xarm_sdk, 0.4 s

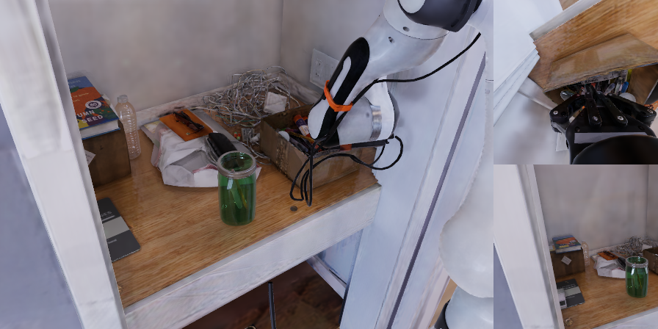R 567 -257 90, 41 -21 -89, 45 89 0, 7. Camera -81 509 756, 64 -48 -60, -60 -80 0
arm.set_servo_cartesian([567.0, -257.1, 90.1, -179.7, 27.2, 153.3])
arm.set_gripper_position(67)

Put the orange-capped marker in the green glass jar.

arm.set_servo_cartesian([575.9, -238.4, 97.5, -179.8, 26.9, 145.1])
arm.set_gripper_position(0)
